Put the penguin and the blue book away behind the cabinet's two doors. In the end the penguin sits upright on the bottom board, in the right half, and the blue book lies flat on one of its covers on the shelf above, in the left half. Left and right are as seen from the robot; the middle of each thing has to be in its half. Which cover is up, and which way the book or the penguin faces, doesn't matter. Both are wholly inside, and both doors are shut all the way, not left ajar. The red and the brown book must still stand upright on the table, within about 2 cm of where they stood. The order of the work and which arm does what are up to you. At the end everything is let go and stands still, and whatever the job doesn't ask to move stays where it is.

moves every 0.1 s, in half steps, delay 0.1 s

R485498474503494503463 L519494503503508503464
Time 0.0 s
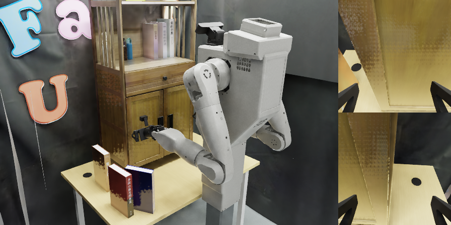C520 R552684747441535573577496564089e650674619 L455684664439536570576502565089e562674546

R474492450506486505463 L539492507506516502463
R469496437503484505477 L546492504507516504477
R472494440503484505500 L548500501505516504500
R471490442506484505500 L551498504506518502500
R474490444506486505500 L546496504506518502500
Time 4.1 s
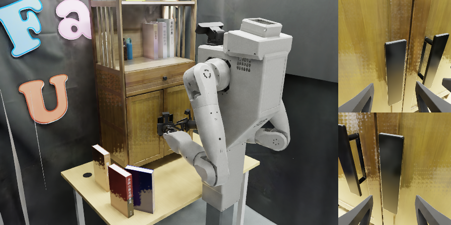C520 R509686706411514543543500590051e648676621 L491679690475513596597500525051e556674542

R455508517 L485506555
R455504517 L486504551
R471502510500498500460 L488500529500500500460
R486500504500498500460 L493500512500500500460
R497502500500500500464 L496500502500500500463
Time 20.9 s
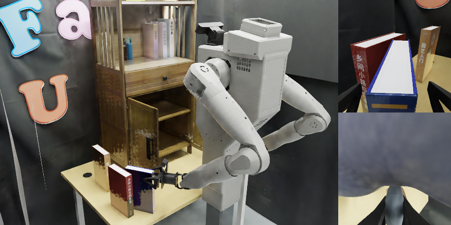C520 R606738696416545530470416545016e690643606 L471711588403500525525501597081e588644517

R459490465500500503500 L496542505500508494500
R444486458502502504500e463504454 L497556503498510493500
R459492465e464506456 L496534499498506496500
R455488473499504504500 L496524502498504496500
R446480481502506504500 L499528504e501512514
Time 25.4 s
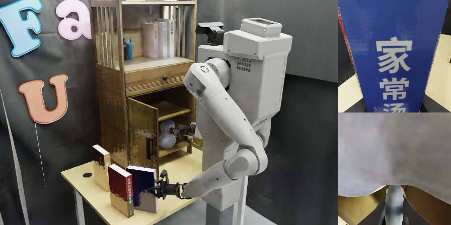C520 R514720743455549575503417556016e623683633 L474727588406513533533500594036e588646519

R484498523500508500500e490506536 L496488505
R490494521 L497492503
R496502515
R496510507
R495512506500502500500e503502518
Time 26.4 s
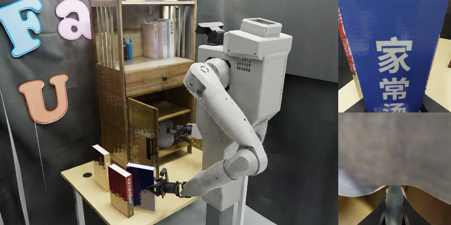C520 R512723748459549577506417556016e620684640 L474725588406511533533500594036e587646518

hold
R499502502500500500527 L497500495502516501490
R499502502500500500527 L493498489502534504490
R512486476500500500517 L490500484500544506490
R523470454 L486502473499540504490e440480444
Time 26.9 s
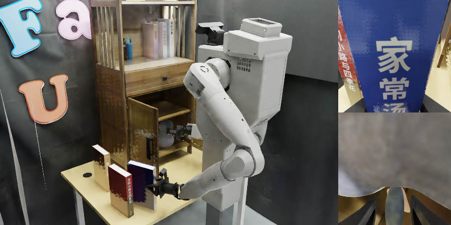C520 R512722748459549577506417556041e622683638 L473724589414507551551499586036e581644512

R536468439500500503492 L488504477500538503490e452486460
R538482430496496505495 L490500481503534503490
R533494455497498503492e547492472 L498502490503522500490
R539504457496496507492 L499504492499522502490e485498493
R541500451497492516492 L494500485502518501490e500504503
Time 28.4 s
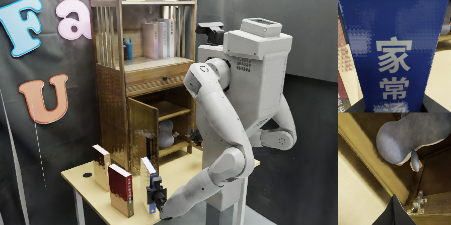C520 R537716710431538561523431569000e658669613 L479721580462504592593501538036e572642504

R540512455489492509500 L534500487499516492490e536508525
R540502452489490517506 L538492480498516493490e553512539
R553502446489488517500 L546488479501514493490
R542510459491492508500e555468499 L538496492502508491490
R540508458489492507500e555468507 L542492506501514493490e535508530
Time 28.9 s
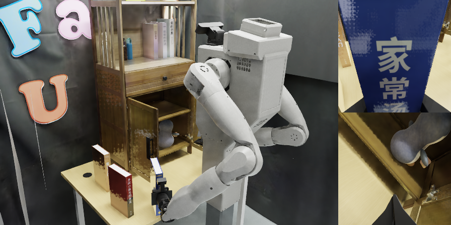C520 R545717699422535552525440576000e669661609 L489720577479507597598500521036e579643509

R541500454487490513500 L538480511498516496490e538508532
R550502440484486516500 L542472522501518498490
R559510445484486513500 L541474547503514497490
R562510458485486511500e571456531 L533474557502512501490e541518550
R561508465485486511500e571458543 L517468564503506503490e545526564
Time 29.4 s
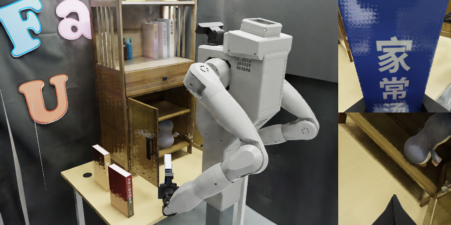C520 R555717688413530540524454585000e682652610 L501716583498511599600503501036e586643514

R543508476489490507500 L504474551506500500490e538526558
R547508490489490507500 L510474560508502499490
R556504495487486510500 L511474564506504502490
R570506501487482510500e563460574 L509468570505504504490
R557510503492488504500e553466568 L502470554506502500490
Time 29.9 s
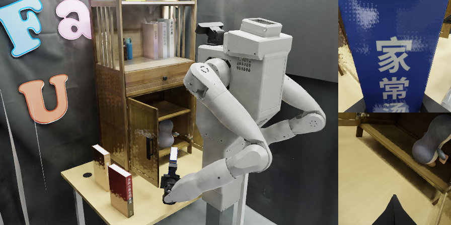C520 R569717684407524527519467593000e696644621 L505711597506512599599512493036e593647525

R555506509491486505500e549466572 L506472555507502498490
R563502521488486508500 L510474560504504501490
R570504522488482508500 L511468571506504502490
R556508523493488502500 L504470558508500499490
R551506520493488502500e531466575 L501468555509500502490
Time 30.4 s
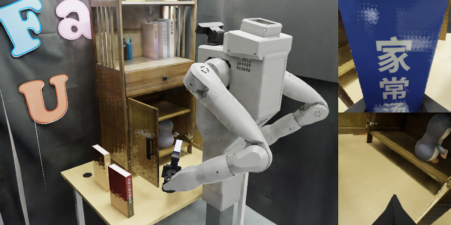C520 R584719689403520514509476597000e706636638 L509705611512511599597519486036e594649529

R559500520489486507500e532462587 L504466561506502505490e497504503
R572502524485480508500e532456602 L506458570506502508490e496502499
R559510526490486502500 L506460555510500503490
R526502537492488501500 L498458543509498508490
R500490544485486506500 L493452549508494512490e505498504
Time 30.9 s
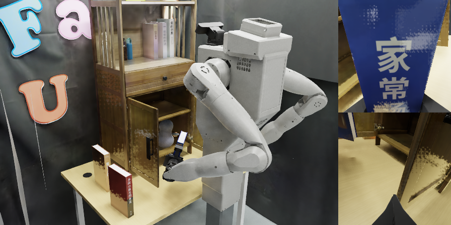C520 R595719695401515504501486599000e711630655 L512700623516512598594528482036e595650531

R495488553484482507500 L495438561511494517490e504498501
R497492550495490503500 L498448546511496509490
R478490552497494503500 L496456530508494509490
R458490543492494504500 L490454534508488512490e504490493
R446488546490490502500 L488438542511486517490e502488486
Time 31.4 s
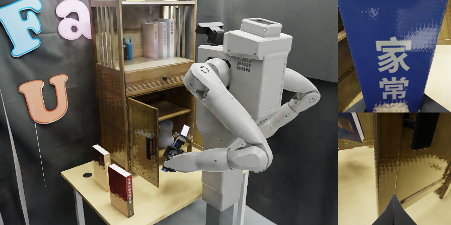C520 R592716705401510493493497600000e709630670 L511691632512513598588544484036e596650532

R461486546496496502500e478528513 L496446530512494510490
R483490533e491520492 L494450526507492514490
R498500506 L488440537507486519490e508492499
R503512481 L486434538513486516490e499492486
R503508487 L489426538514490517490
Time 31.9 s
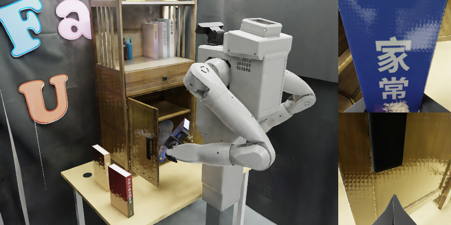C520 R585714711401508490490499599000e705635673 L510677641504509600578562492036e599648532

R503504497 L486436535506488524490
Re498510480 L486438535510486516490e501498498
Re498512477 L485420542517486517490e489500485
L485424540509488526490e484502484
L487444531505488519490
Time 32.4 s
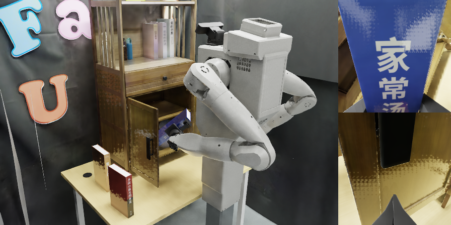C520 R586714710401508490490500599000e705636671 L508666648496511599559580493036e599648533

L484440541511484517490
L476434548511480527490e489516509
Re498512477 L468438554513478532490e473524501
Re496514473 L466444553510480535490
L459476552504478532490
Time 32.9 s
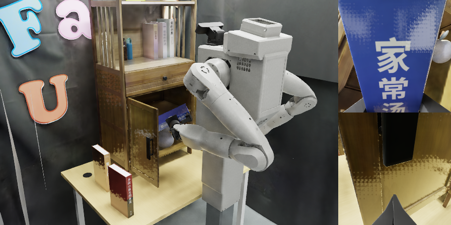C520 R586714711401509489489500599000e705636670 L505657657484508598538592499036e598650535

L453488552508474528490e458540512
L448502553508472525490e434546492
L448518553503474531490e422552490
Re495510481 L462514536502482520490
Re495512478 L464502537505480512490
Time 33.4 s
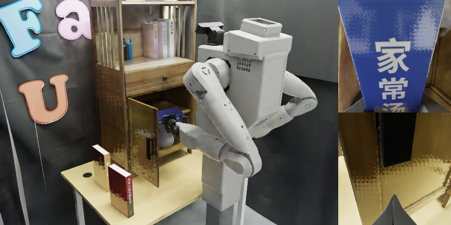C520 R586715710401509489489500599000e705638667 L495663670466506594511599497036e587660538

L456498546507474514490e443540518
L452502548507474514490e427546512
L451500553507476514490e428548523
L448496556505474512490
Re495510481 L454492555508472506490
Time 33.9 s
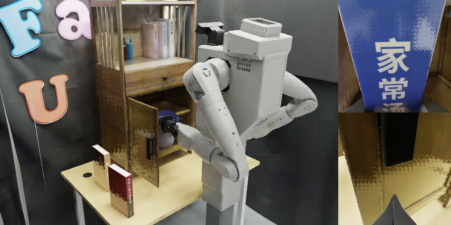C520 R586715710401508489489500599000e704639665 L486668681449505586501600495036e576668543

Re494512479 L471482538510480503490e460528532
Re496508486 L483480517510488501490e441520490
L478486513507490504490
Re498504493 L477490509506488505490e454516498
L476486516509484502490e467516517
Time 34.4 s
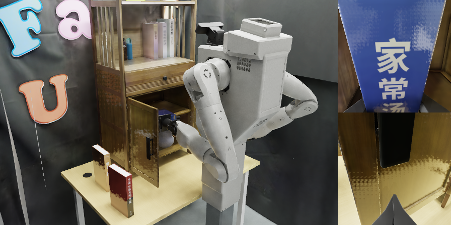C520 R586714711401508490490500599000e704640663 L482669687441504580502600496036e569674549

L482480524510488503490
Re498506490 L483482514507490504490e467514511
L481484510507488504490
L484482513507490504490
L481486513507490504490
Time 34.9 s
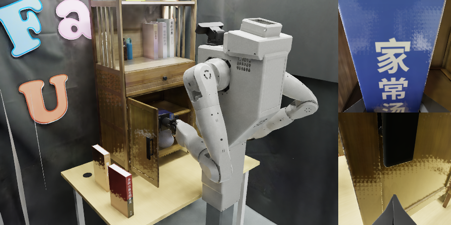C520 R586715710401508489489500599000e704641661 L480669692438504579502600496036e563676552

L483482511507488504490e483510520
L483480511506488505490e479510516
Re494510482 L483480511506488505490
Re494512479 L484482510506490505490
L487484503507492504490
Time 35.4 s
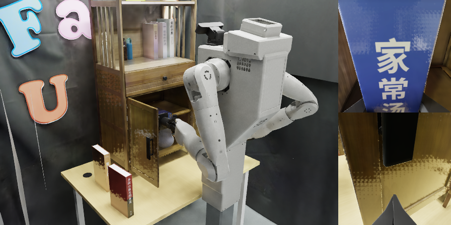C520 R586714711401508490490499599000e703641660 L477669694434504575502600496036e561678556

L492482501507494504490e487504503
L494482498507494504490e489502501
L493482499507494504490
L491482498507494504490
L491482498507494504490
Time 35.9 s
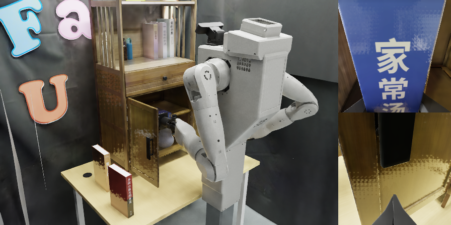C520 R586714711401508490490500599000e703642659 L477669695434503575502600497036e560678556

L494486498505496504490
L498492499
L500496500
hold
hold
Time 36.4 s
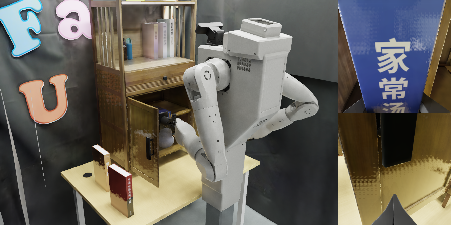C520 R586714710401508490490500599000e703642659 L477667695432501574501600499036e560678557

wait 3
L500510500
L500522500
L500534500
L498538499
L498524499500500497536e488500493
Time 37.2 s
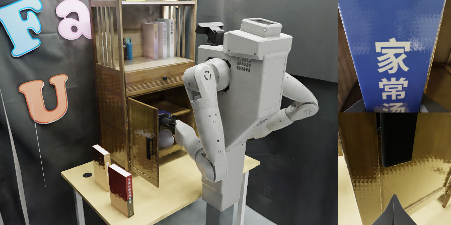C520 R586714710401508490489500599000e703642659 L477671695432500574499600500036e560678557

L501510498501500498536e488500493
L497504497500500500531
L498518499494500495511
L500526497494500492500
L500526497494500492500
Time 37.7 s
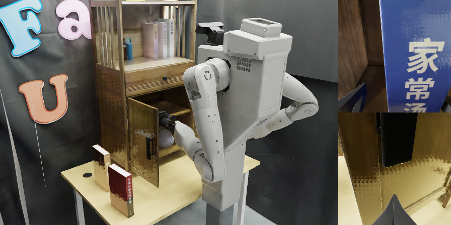C520 R586714710401508490489500599000e703642659 L476669695433496574497600502069e558679555

L503526497495500493500
L514522483495506496500
L524514468497512497500
L533510455497516497500
L531510450497518497500
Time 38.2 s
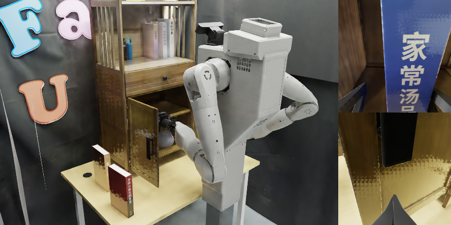C520 R586714710401508490489500599000e703642659 L480670691437498578499600502069e557677549

L530508449498518499500
L530508449497518500500
L520510467496510499460
L509508486496504499460
L503504500498502499460
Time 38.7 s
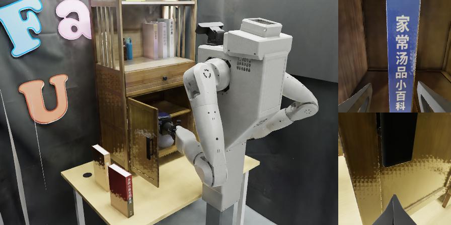C520 R586714710401508490489500599000e703642659 L485671682445499584499600500036e556672535

L502504501500500500465
L502504501498500499481
L500504500
hold
hold
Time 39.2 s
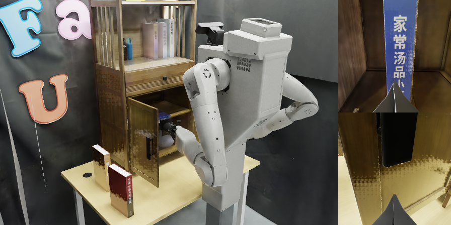C520 R586714710401508490489500599000e703642659 L485671682445500584499600500000e555672536

hold
L490502512
L481500523
L472498534
L469498537
L467498540
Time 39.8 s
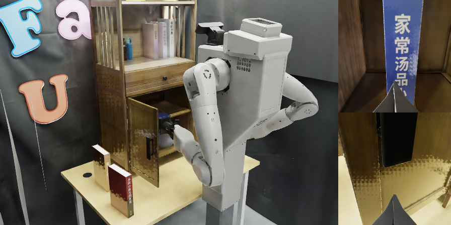C520 R586714710401508490489500599000e703642659 L481671687446499584499600500000e552675541

L462500542
L462502542
L468502535
L473500529e471512528
L483500517e477506515
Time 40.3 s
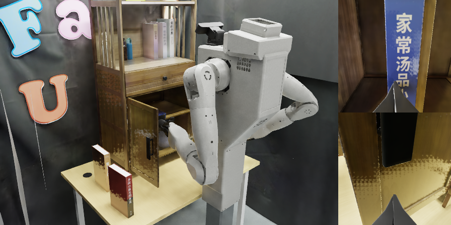C520 R586714710401508490489500599000e703642659 L474671695446499584499600501000e548679550

L486502514
L485502511
L484502513
L487502513
L487504513
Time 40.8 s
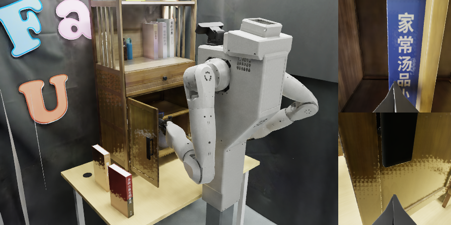C520 R586714710401508490489500599000e703642659 L471670699446499584499600501000e544680553

L487504513
L488504511
L494504508
L497504503
L499504502
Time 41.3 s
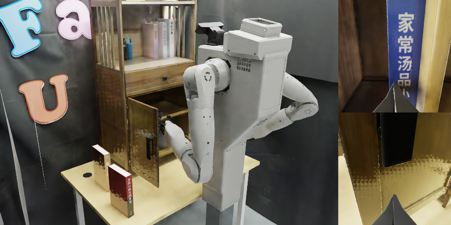C520 R586714710401508490489500599000e703642659 L469670701446499584498600501000e542681556

L499504502
L499504502
L497504500
L500504500
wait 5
L500494500
hold
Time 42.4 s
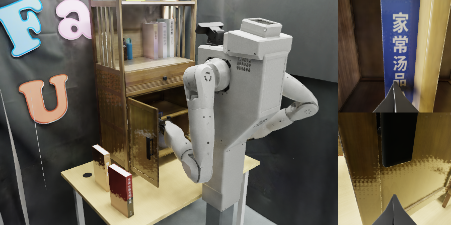C520 R586714710401508490489500599000e703642659 L469672701446500584500600500000e543681555

L518490479502506488500
L539482457502512478500
L544480451501512480500
L545490449497512479500
L545488446496512476500
Re494508485 L541480451498512480500
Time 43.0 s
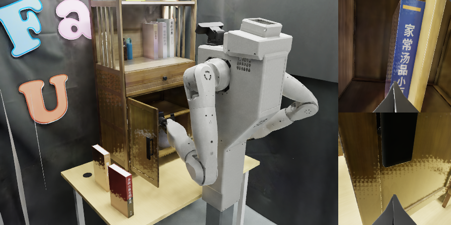C520 R586714710401508490489500599000e703642658 L478667691455509589520598500000e548677544

Re494510482 L542484449498512480500
L543486445499514476500
L537488450498512480500
L538488448498512480500e505466439
L540486443498514475500
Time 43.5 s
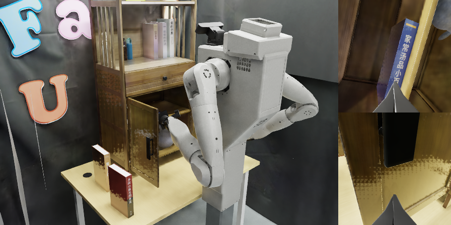C520 R586714710401508490490500599000e702643657 L487663680466516592537593498000e552671532

L533488452498512480500
Re493510484 L537490450498514480500
Re493510481 L540490443498516475500
L528488451498512480500
L534492450495514481500
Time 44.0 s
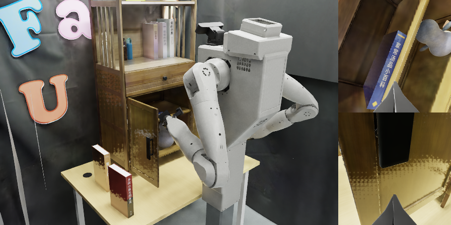C520 R586714711401508490490500599000e701644655 L495658666481522596555583492000e553661518

L538490446496516476500
L530488452497510482500
L537492450494512479500
Re494510485 L538490443492514475500e502442444
Re493510484 L528488451494512482500
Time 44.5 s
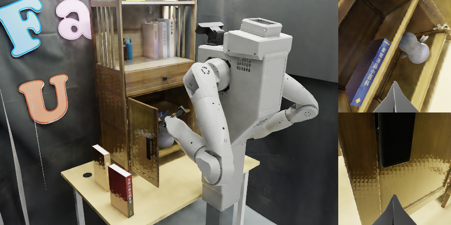C520 R586715710401509489489500599000e701645654 L502656654497527596570569483000e555650506

L537492450493514481500
L538486443492514475500
L528490448493510481500e542458478
L529494443492510478500e625494537
L513490438496506473500
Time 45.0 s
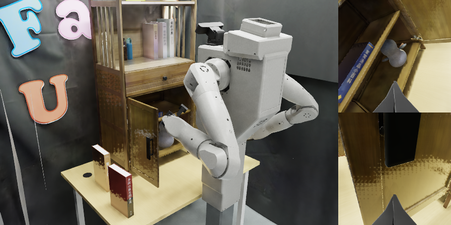C520 R586715710401508490490500599000e700646652 L511654642513533593578555470000e561640499

Re493508486 L507486438496504473500e665528599
Re492510485 L492492425497504469500e633522588
L480494412500502466500e598516569
L467496412503500466500e567514554
L453506422503496469500e533520541
